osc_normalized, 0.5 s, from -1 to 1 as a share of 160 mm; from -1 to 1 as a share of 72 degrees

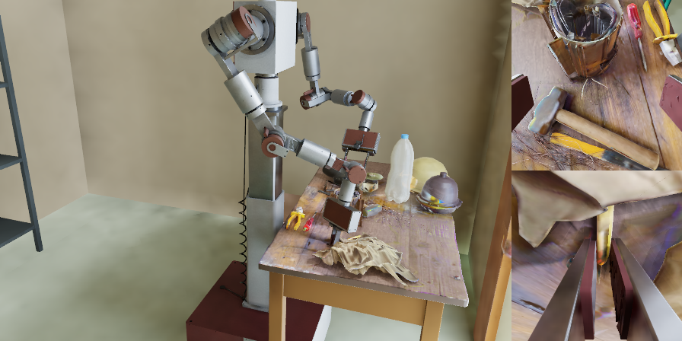R 355 -218 18, -14 -17 -97, 78 -63 0, 8. L 367 145 220, -9 -63 -77, -99 14 1, 84. Base. Camera 598 -1787 884, -32 88 -34, 94 34 0

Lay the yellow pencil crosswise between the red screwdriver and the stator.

[-0.075, -0.114, 0.018, 0.001, -0.005, -0.001, 0.88, 0.000, 0.000, 0.000, 0.000, 0.000, 0.000, -1.00, 0.000, 0.000, 0.000]
